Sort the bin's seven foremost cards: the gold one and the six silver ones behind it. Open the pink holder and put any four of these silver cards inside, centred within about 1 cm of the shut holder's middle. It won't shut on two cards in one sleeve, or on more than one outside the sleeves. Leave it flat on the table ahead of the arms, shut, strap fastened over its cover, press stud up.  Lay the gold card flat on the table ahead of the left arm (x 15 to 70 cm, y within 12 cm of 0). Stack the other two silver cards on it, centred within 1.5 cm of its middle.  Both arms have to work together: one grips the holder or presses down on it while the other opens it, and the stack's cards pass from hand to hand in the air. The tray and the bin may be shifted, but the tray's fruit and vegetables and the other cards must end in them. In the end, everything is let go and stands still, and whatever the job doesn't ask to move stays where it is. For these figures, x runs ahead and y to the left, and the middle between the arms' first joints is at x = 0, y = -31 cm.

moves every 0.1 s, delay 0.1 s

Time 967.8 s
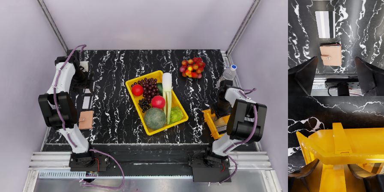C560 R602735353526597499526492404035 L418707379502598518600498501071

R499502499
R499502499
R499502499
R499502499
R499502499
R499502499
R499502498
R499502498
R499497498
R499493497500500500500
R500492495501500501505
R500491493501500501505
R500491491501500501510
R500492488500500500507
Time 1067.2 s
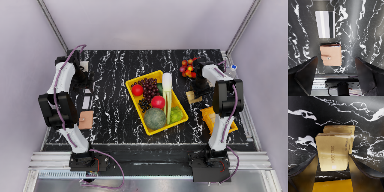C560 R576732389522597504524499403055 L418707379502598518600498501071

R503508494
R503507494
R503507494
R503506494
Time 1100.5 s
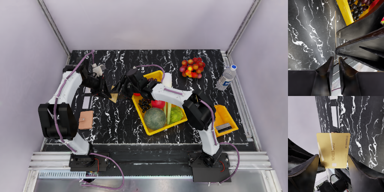C560 R459703374425556535557582493053 L454700368558580517581443489007

hold
hold
hold
L499500500500500500496
hold
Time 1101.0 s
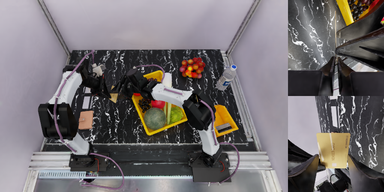C560 R459703374425556535557582493053 L454700368558579517581443489002

hold
hold
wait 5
R500499500500500500514
hold
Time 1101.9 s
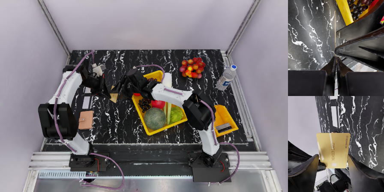C560 R459703374425556535557582493054 L454700368558579517581443489000

R500499500500500500496
R500499500500500500488
R500500500500500500491
hold
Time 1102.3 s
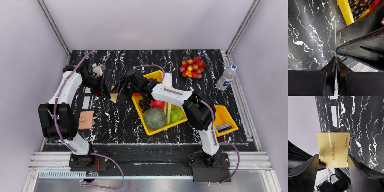C560 R459703374425556535557582493053 L454700368558580517582443489000

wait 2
R500499500500500500507
R500500500500500500507
R500500500500500500505
hold
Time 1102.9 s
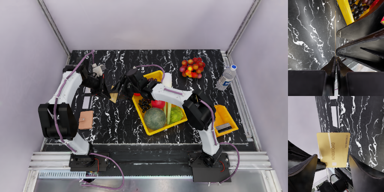C560 R459703374425556535557582493059 L454700368558580517582443489000

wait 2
R500499500500500500507
R500499500500500500507
R500500500500500500505
hold
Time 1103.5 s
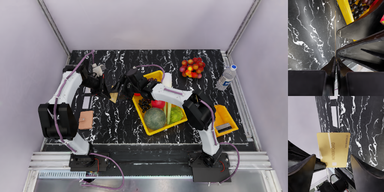C560 R459703374425556535557582493065 L454700368558580517582443489000

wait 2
R506496498
R511492495
R523486492499501499500
R533485489499502498500
R551491494496507491500
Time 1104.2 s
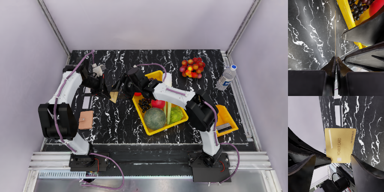C560 R460698373424554536556583494065 L454700368558580516581443489000

R565498502493511485500
R575505508490516481500
R580512509488519477500
R582516508487520476500 L497506503500498498500
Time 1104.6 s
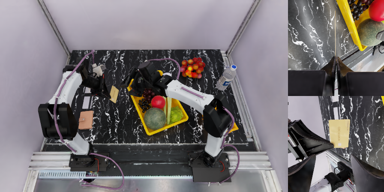C560 R476688373430559541560579487065 L454700368558580516581443489000

R582516506486521475500 L493511506500496496500
R581513507486522476500 L487519511500493493500
R581508508486523477500 L481525516501490491500
R571510505487521480500 L477531522502489489500
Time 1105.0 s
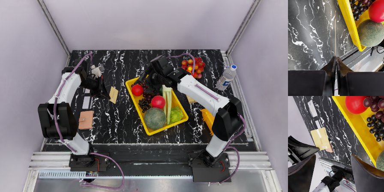C560 R498687376451575545569565468065 L452702368561577518579440492000

R561514503488519483500 L476536525502488488500
R552518500488517485500 L476538527503488487500
R547518500489516486500 L476538527504488487500
R553517504489518486500 L476536527506488486500
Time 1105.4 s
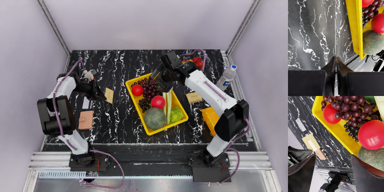C560 R513687378468584544571552453065 L444712372566571525573431503000

R560518506488521485500 L476535528506488486500
R567523507486524484500 L481529523506491488500
R569527506484526483500 L487524519505493491500
R568534504483526483500 L494518513505496494500
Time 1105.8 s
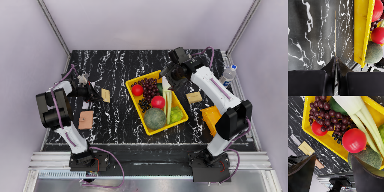C560 R529687380483589542566542438065 L437723378570562535563423509000

R567540504481526483500 L497515509504498495500
R567547503479526484500 L498515506502499496500
R567548503479527484500 L497517504501498496500
R567546502479527485500 L497518502501499496500
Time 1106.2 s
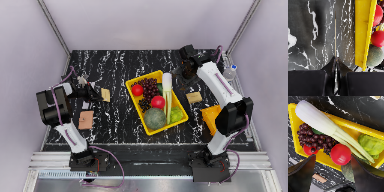C560 R546693383501594533554527420065 L437726380572558538560421507000

R566543500479527486500 L497518501500499496500
R561544500480524487500 L497514502500499497500
R556547498480522488500 L498510502
R544549496483516490500 L498507501
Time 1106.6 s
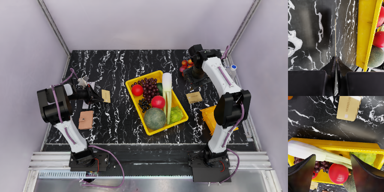C560 R563701387515597518535512407065 L437729380573557538558419508000

R534549495487511492500 L498506501
R526549495490507494500 L499506500
R522552495492505494500 L499506500
R520554496492504494500 L499506500
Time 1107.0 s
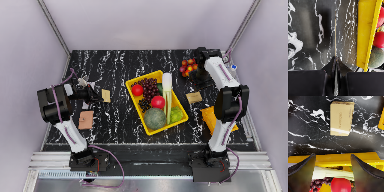C560 R571710388519598511527505404065 L437730381573556538558419507000

R518553496492503494500 L498504500
R517548496492502495500 L499502500
R517544494492502495500
R516536491492502495500
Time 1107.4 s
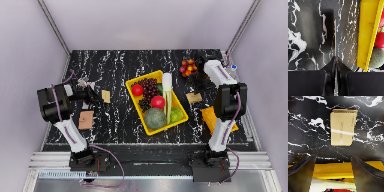C560 R573718390519598511525506403065 L436731381574556539558419507000

R514531488491501495500
R512528486490501495500
R511527485490501495500
R512527484490502495500
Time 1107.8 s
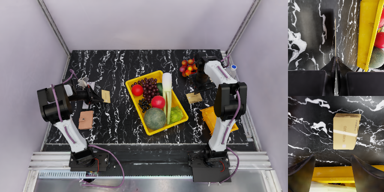C560 R573720391519597512525507404065 L436731381574555539557418507000

R512527484490502495500
R510524485490502495500
R508515490493501497500
R504505495497501498500
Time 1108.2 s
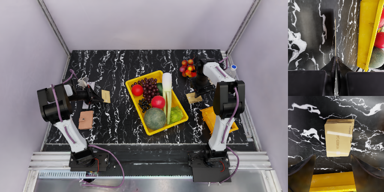C560 R575726389522597505525499403065 L436731381574555539557418507000

R502498497
R501497498
R500497498
R499497499
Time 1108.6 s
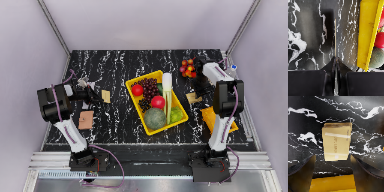C560 R576727388524597503524497403065 L436731381574555539557418507000

R499497499
R499497499
R499497499
R499497500
R499497500
R499497501
R499497501
R499497501
R499502500 L500500500
R500508498 L500501500
R500512498 L500501500500500500514
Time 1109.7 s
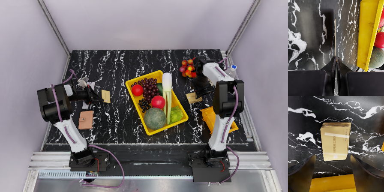C560 R577727387524597502524496403065 L436731381574555539557418507000

R500514501503501501500 L500501500500500500508
R499512506504501501500 L500501500500500500511
R499511508505500501500
R499509510505500501500 L500501500500500500510
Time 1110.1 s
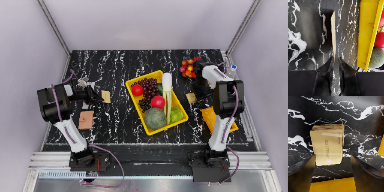C560 R577731384524597500524494403065 L436731381574555539557418507010

R499509509504500501500 L500501500500500500508
R499506508503500501500 L500501500500500500513
R499506508 L500501500500500500508
R499506507 L500501500500500500505
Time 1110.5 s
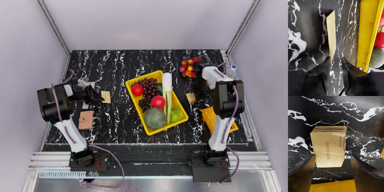C560 R577732385524597502524496403065 L436731381574555539557418507023

R499506506
R499506506
R499506506
R499506505 L500501501500500500508
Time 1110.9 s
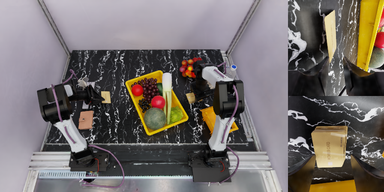C560 R577732385524597503524497403065 L436731380574555539557418507025

R499506503 L500501501501500500508
R500505500 L500501501501500500506
R500505498
R499505497
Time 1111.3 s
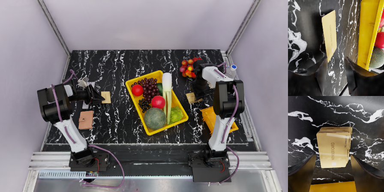C560 R577733387524597506524500403065 L436731381574555539557418507033

R499505497
R499503498 L495499499
R499501498 L490499498
L485499497
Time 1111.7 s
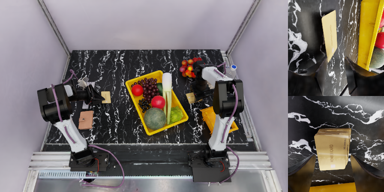C560 R577734387524597504524498403065 L436732381574555539557418507033

L481498497
L480494499
L481491501
L485482500
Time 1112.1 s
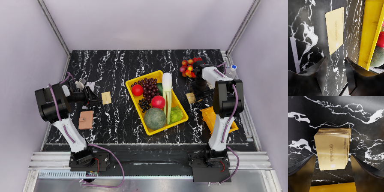C560 R577734387523597504524498403065 L432733379573556539557418509033

L487476500
L490472499501501501506
L491470499501501501506
L492470499502501501506
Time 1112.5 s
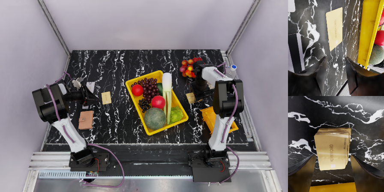C560 R577734387523597504524498403065 L429730379574556538557418509036

L491469500503501502500
L492472501505501502500
L493476502505501502500
L495480502505501502500
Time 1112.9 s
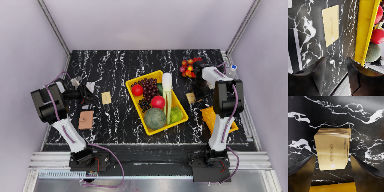C560 R577734387523597504524498403065 L427726378574556537556418511039

L495481502505500502500
L495482503505500502500
L495482504506500503500
L495483504505500502500
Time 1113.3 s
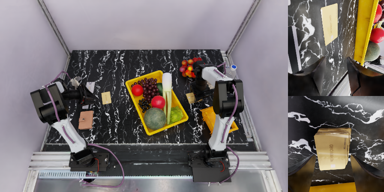C560 R577734387523597504524498403065 L427725378574556537556418511039

L497488504504500502500
L499495501
L500502499
L501503498
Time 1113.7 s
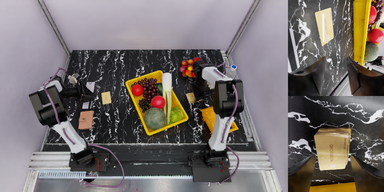C560 R577734387523597504524498403065 L426721379573555540558419506039

L501503499
L500503499
L500503499
L501503499
L500503499
L500503499
L501503499
L500503499
L500500499499501503500
L500498499498502506500
R500499501500500500493 L500494499498504512508
R500499500500500500493 L498491499498506517508
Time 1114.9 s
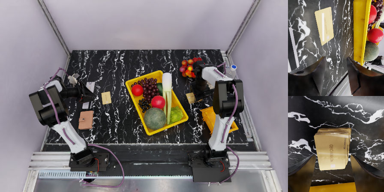C560 R577734387523597504524498403065 L426721379573556539558419507040

R500499501501500500488 L494489500499507523510
R500499501501500500493 L491489500499507528506
R500499501501500500489 L486496497498506530508
R500499500500500500491 L482503495497505532505
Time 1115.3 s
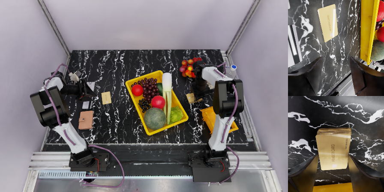C560 R577734387523597504524498403055 L425719379565568534571430506051

R500499500500500500492 L478508494496505533506
R500499500500500500492 L475510495495504534500
L474510495496504534506
L473509496496504534500
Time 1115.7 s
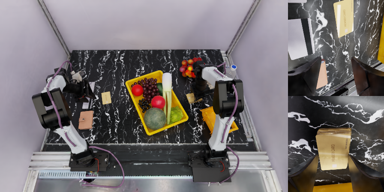C560 R577734387523597504524498403054 L422722376547584528586450505058

R500494500 L472508496496504534507
R500489500 L471509495495503534500
R500484501 L472511496495503533506
R500479501 L473512496496503533500
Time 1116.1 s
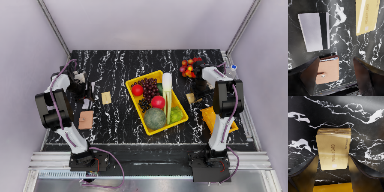C560 R577734386523597503524498403054 L417726374525595520597474503065

R499475503 L477515498497502525500
R499473505 L481518500499501518500
R499478505 L485518503501500512500
R499484504 L488521504501500509500
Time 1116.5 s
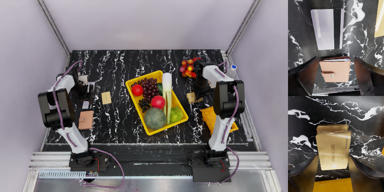C560 R577730386523597503524497403054 L413730373508598516600492501067

R499488503 L491517504501500508500
R500490504 L492513504501500507500
R499490505 L492509503500500506500
R499490506 L493507503500500506500
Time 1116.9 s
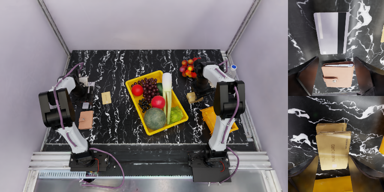C560 R577729385523597502524497403054 L412733373506598517600494501067

R499491506 L493506502499500506500
R500493504 L494506502499500506500
R500497501 L495506501499500505500
L498504500499500503500
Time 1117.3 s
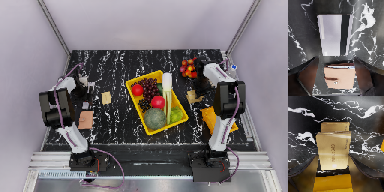C560 R577727387523597504524499403054 L411734374503598517600497501067

L500502500
hold
hold
hold
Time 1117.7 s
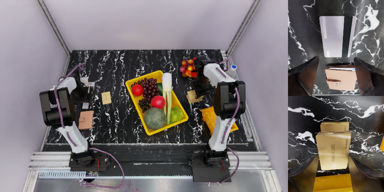C560 R577726387523597504524499403054 L410735374500599517600500501067

hold
L502504500
L502507500500501500500
L502509500
L502509500
L500507501
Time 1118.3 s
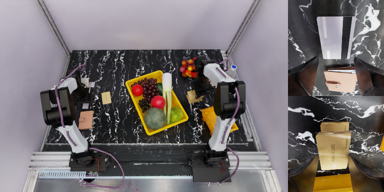C560 R577726387523597504524499403054 L411737373500599516600499500067

L500506502
L500504502
L500502502
L499502502501500500489
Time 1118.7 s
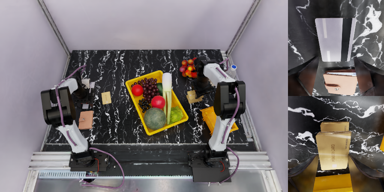C560 R577726387523597504524499403054 L411738373500599516600499500067

L500502502501500500489
L499502501501500500491
L499502501
L499502501
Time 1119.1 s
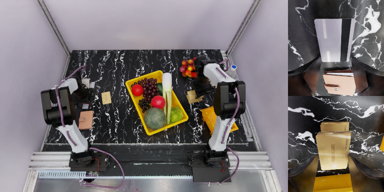C560 R577726387523597504524499403054 L411738373501599517600499500057

L499502501
L499502501500500500494
L499502501500500500494
L499502501500500500495
L499502500
L499502500
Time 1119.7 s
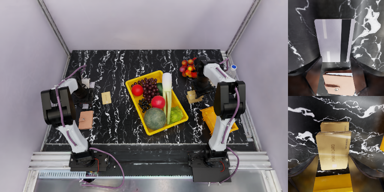C560 R577726387523597504524499403054 L411738374501599517600499500054

L499502500
L499502500500500500493
L499502500500500500493
L499502500500500500493
L499502500500500500504
L499502500
L499502500
L499502500
L499502500
L499502500
L499502500
L499502500
L499502500
L499502500
L499502500
L499502500
L499502500
L499502500
L499502500
R500493498 L500495500
R501485497 L501489500
R502475496 L512485503500498500500
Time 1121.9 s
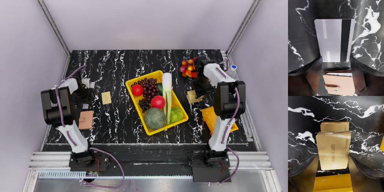C560 R577726387523597504524498403054 L411738374501599517600499500053

R503465495 L523482506500495499500
R507463491501499500490 L535479509500493499500
R511466485501498499490 L541476511500491498500
R517477474499496499490 L540474512501489499500
